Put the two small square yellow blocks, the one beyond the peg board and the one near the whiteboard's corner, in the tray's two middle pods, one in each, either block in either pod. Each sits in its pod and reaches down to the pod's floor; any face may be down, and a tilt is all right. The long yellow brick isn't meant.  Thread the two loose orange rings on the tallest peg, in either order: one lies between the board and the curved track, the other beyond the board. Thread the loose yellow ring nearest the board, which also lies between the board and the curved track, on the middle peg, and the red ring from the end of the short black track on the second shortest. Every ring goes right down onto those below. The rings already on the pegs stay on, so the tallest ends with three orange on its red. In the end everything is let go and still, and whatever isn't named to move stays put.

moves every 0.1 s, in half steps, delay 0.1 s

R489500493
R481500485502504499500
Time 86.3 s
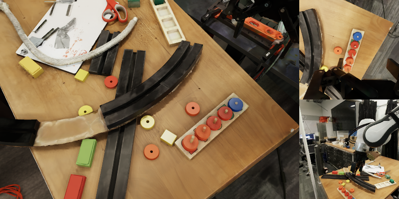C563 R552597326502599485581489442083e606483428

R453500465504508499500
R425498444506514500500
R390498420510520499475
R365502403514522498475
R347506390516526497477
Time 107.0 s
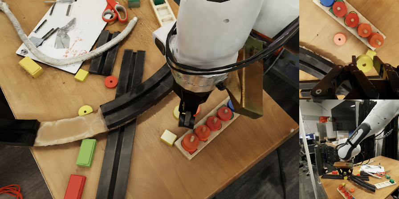C563 R524626305502600501494501400036e579495386

R599492519496398506490
R581498516496412506490
R568504514496424506490
R541528510496448506490
R523550507496464506490
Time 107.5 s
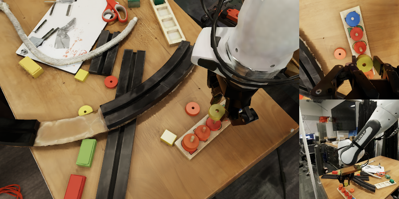C563 R541627307503600501546500411036e583492390

R505558503497480505490
R496560499497488505490
R491554492497494505490
R490546489497496505490
R490532489497496505490
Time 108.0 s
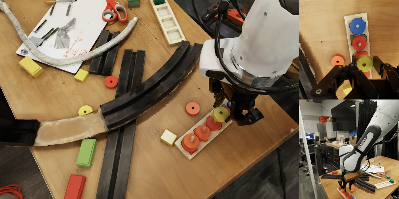C563 R543635309502600501552500415036e583493388

R489520487497498505490
R489510487497498505490
R489506487497498505490
R489506487497498505490
R489506487497498505490
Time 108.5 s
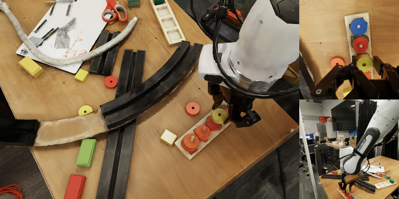C563 R543637309502600501552500415036e582494387

R490508489
R493508492
R494506494
R496502495
R496500495
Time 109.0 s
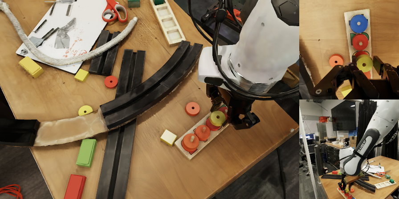C563 R542638308500600500554500416036e581495386

R497498497
hold
hold
hold
hold
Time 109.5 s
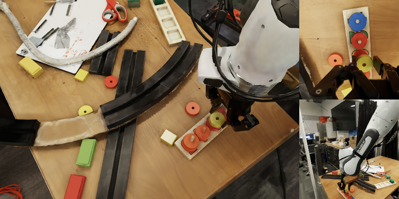C563 R541638307500600500553500415036e581495385

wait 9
R501504504
R500510506
R500510506
R499508504
R501506502
hold
R499502498
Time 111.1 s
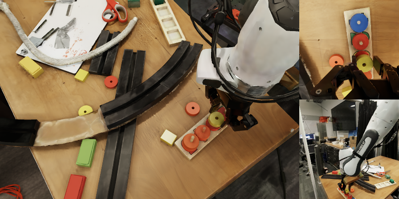C563 R542639308500600501553500415036e581495385

R497502497
R497508497
R498514494
R496516495
R496520493
R496522493
R495520491
R495514491
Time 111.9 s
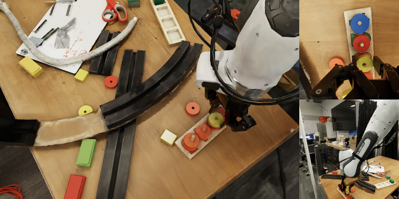C563 R542642308501600502553501415036e580496383

R494508489
R494504489
R494502489
R494502489
R495502491
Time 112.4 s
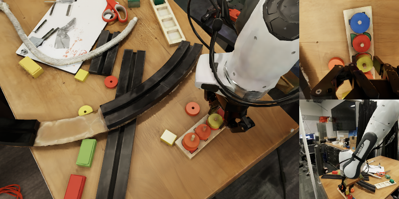C563 R542643308501600501553501415036e580497383

R496502495
R499502496
hold
hold
R500500500500500500520
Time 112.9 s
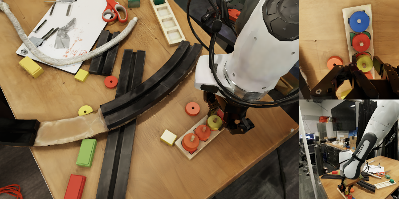C563 R541643307500600500553500415036e580497382

R500498500500500500520
R500498500500500500520
R501500502500500500513
hold
hold
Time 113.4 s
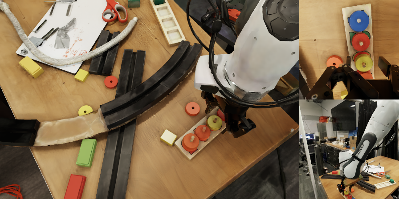C563 R541643307500600500553500415056e580497383

hold
R501482502
R501464502
R499428504500502500500
R499394509500506500500
R494386519502526499500
R488392529501544497500
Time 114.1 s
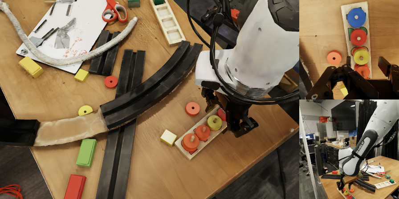C563 R539634305499600499550499413056e581495386

R479424538503566497506
R475456546503582497506
R474480548503594495505
R474490550503602495500
R478494549503600495500
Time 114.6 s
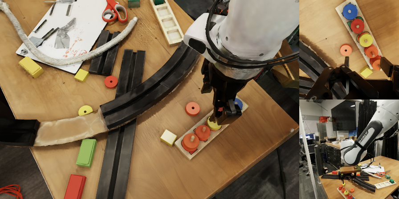C563 R531626310498600499503499400062e583491392

R481492546503596495500
R491500539502578493500
R498508532500562494500
R509542522500540494500
R516576516500524494500
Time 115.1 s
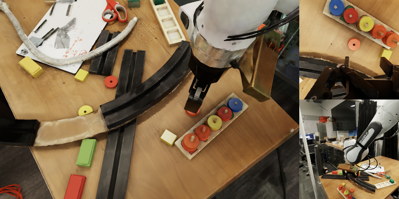C563 R525627316498600500458499409062e582492391

R517596507500514494500
R514602504501508496500
R513586500499506496500
R511568496
R510546492
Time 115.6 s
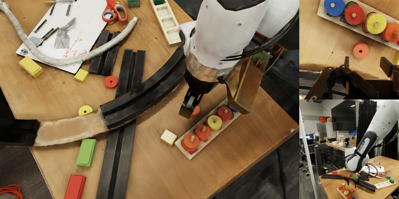C563 R526643318498600501454500411062e578496384

R510532492
R511522494
R514520498
R513514496
R511508496
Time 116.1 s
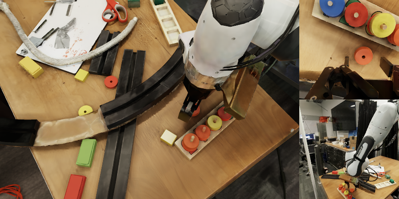C563 R526648318498600501453500412062e577499381

R511504496
R511502496
R511500496
R511500496
R508500498
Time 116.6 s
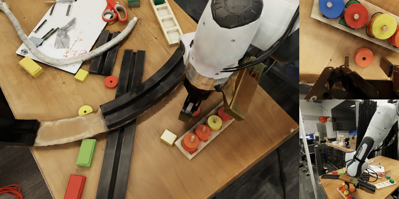C563 R527649318499600500452500412062e577499380

R504500501
hold
hold
hold
hold
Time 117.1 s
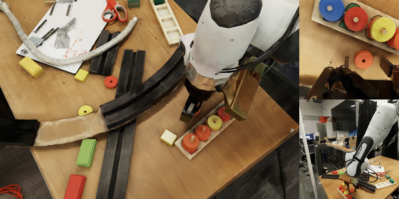C563 R528649318500600500453500412062e576499380

hold
hold
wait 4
R500498500500500500460
R500498500500500500460
R500498500500500500460
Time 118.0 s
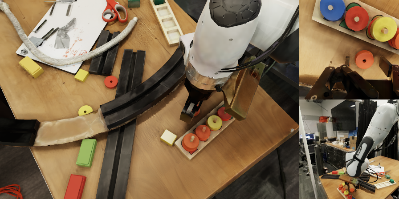C563 R528649318500600500453500412049e576499381

R500498500500500500460
R500498500500500500461
R500498500500500500463
R500498500500500500463
R500482500500500500463
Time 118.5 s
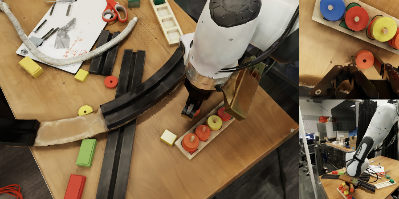C563 R528649318500600500453500412038e577498382

R500464500
R500424500
R503392501
R500372487504492499490
R498366473506484500490
R493398446506474500490
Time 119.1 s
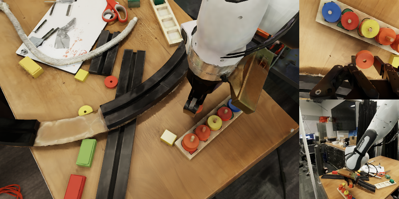C563 R527633314500600497455498411038e580495387

R487434422507466502490
R482472407507462502490
R478498400509460501490
R477524411509464501490
R475542424511470501490
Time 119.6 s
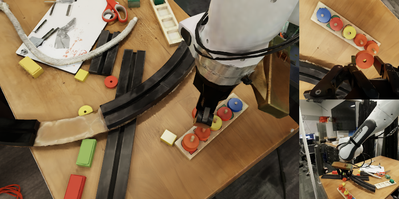C563 R526622299500600496475496403038e581494387

R480556450511482501490
R482560470509490501490
R484552484509494501490
R486542488507496502490
R487526485
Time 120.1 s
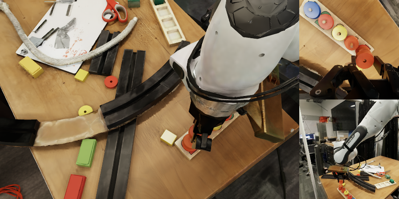C563 R526631295501600499482499402038e578499380

R487518485
R487512487
R487510487
R488510489
R488510489
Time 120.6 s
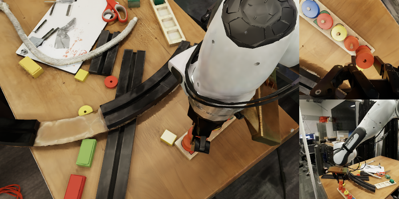C563 R525632294501600499482499402038e577501378

R491510490
R491508492
R496506495
hold
hold
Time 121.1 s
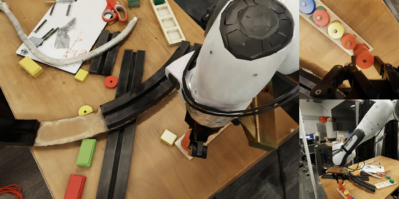C563 R524633293500600500484500401038e576502377

R503496503
R502494506
R502496506
R502496506
R502496506
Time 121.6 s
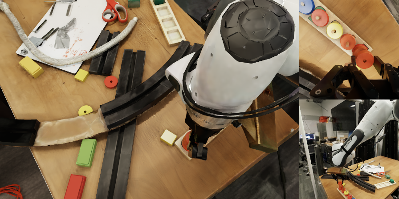C563 R524633292500600500484500401038e576502376

R502496506
R502496506
R502496506
R502496506
R501496504
R501496504
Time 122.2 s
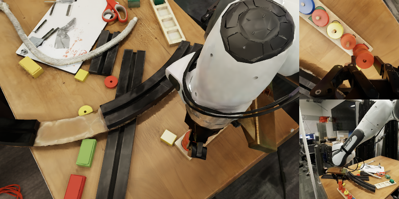C563 R524633293500600500483500401038e576502377

R503496503
R503498503
hold
hold
hold
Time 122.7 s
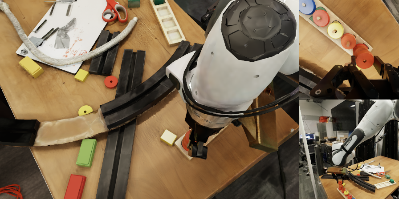C563 R524633293500600500483500401038e577502377

hold
hold
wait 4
R499506498
R498512501
R498512501
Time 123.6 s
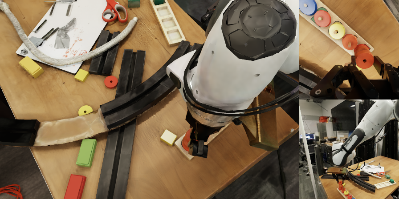C563 R524633294500600501483501401038e577502377

R497510499
R496508495
R496508493
R495508491
R494508489
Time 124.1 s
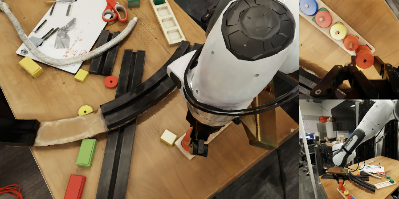C563 R524633294500600501483501401038e577502377

R495514491
R495520491
R496524493
R496528493
R496530493
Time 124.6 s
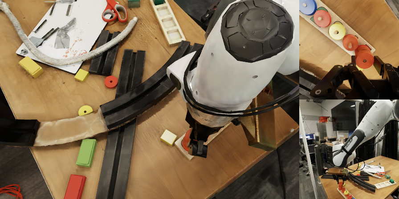C563 R524635294500600500483500401038e576502376

R496528493
R498522492
R498516492
R498512492
R497508490
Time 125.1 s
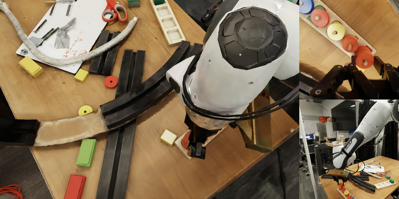C563 R524637294500600501483501401038e576503375

R497508490
R498508492
R498506492
R498504492
R498502492
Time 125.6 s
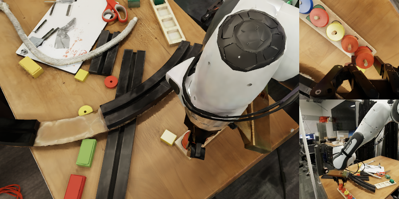C563 R524638294499600500483500401038e576504375

R498502494
R501502496
hold
hold
R502500499499500498520
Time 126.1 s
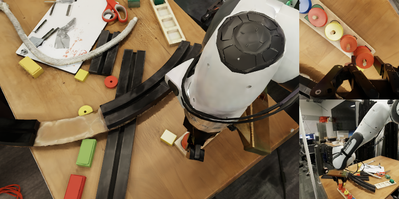C563 R523638293499600500483500401038e575504374

R502500499499500498520
R502500499499500498520
R503500501499500498513
hold
R501494502
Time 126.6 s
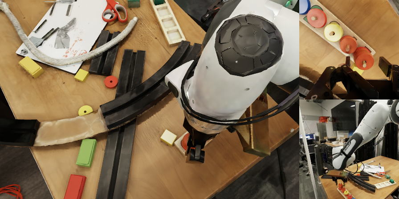C563 R524639293500600500483500402058e575505374

R499494503
R499494503
R501494504
R501494504
R503496503
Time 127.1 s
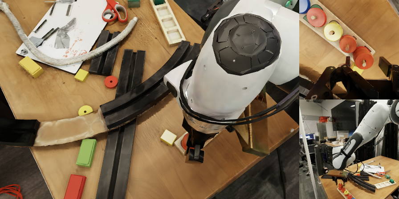C563 R523639293500600500483500401058e575505374

R503496503
R503496503
R503496503
R503496503
R501496504
R502498506
R502500506
R504500505
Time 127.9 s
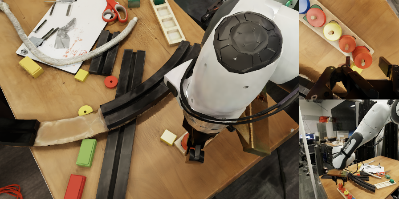C563 R523638292500600500483500401058e575504374

R504500505
R504500505
R503500503
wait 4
R500482500
R500464500
R489434504500508500500
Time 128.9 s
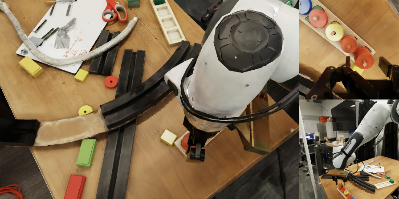C563 R524637293500600500483500401058e576503376

R478414505500518500500
R454424513501538502490
R434446517501556502490
R426474518501562502492
R427496513501562502500
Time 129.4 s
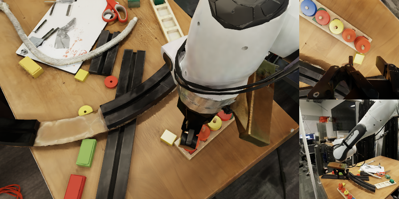C563 R518624296501600499463500407048e577499380

R444532503503546501500
R461562496503530501500
R475592487503518501500
R477612480501510504500
R476608476500508506500
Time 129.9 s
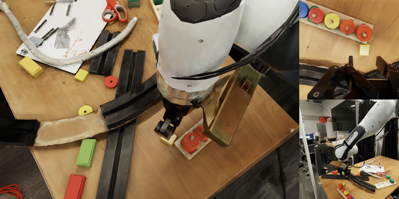C563 R514632300503600501447502415048e574502378

R475596474498506507500
R476574472497504505500
R477556469497504505500
R481542475497504505500
R482538478496504506500
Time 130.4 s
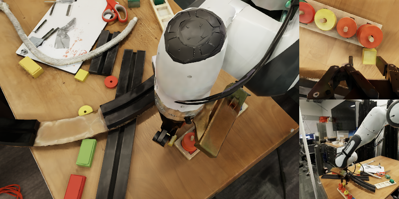C563 R513644300502600502447503416048e572507373

R483530480496504506500
R483524480496504506500
R484520482497502505500
R486518482497502505500
R486518482497502505500
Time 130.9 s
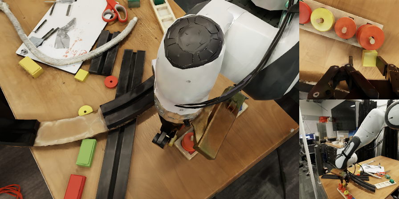C563 R513645300502600502446502416048e571508372

R486518482497502505500
R486516483
R487512487
R491506490
R494502494
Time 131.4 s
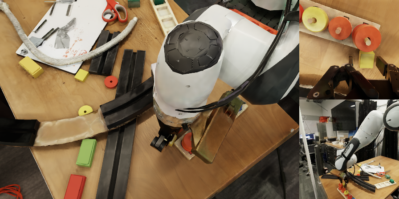C563 R512648298500600500446500416048e571510370

R497498497
hold
R501496504
R502498506
R502498506
R502498506
R502498506
R502498506
R502498506
R502498506
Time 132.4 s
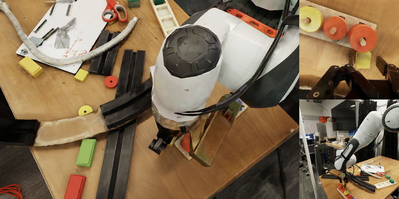C563 R511648297500600500446500416048e570511370

R504498505
R504498505
R504498505
R503498503
R503496503
R503496501
R503496501
R503496501500502500460
R501496502500502500460
R501498502500500500460
R501498502500500500465
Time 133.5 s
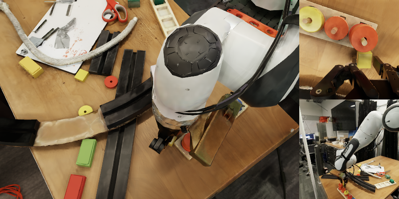C563 R511648298500600500445500417027e571510370

R501500502500500500474
R500500500500500500474
R500500500500500500474
hold
R500480500
R500460500
R499420504500496500490
R500386513500494500490
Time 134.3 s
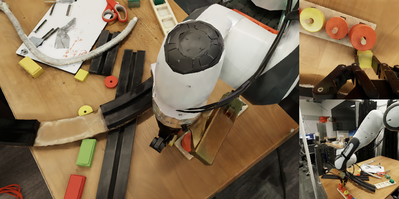C563 R511644298500600500445500416027e572508373

R501380535500480500490
R504388558499466498490
R506428589501444497490
R503464615501430497490
R501488640501412497490
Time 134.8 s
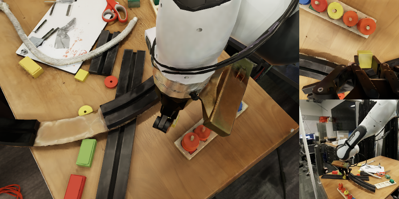C563 R511626306499600501464500407027e576498384

R501500657499400498490
R500500668496386499490
R502496674494378500490
R503492627492408502490
R505488625492406502490
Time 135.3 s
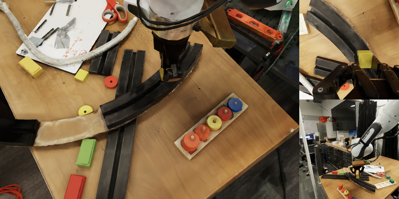C563 R510627337502600503527502404027e578490398

R504488583492428502490
R499490601492416502490
R494492580493434504490
R488492607493418504490
R487492584494436506490
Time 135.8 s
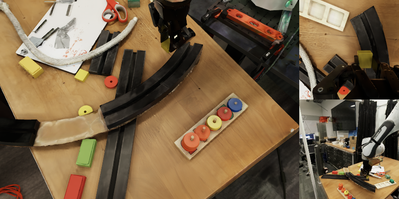C563 R512627356503600502567499426027e583486410

R484492614494414506490
R483490636494400506490
R482490659493384504490
R483488663493386504490
R485488654493390504490
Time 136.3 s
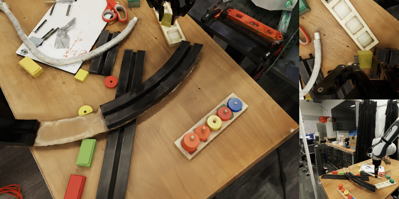C563 R512627381504600503597497475027e587484420

R485500629492404507490
R485514604492418507490
R484546573494438508490
R479574553496454508490
R477580533498470507490
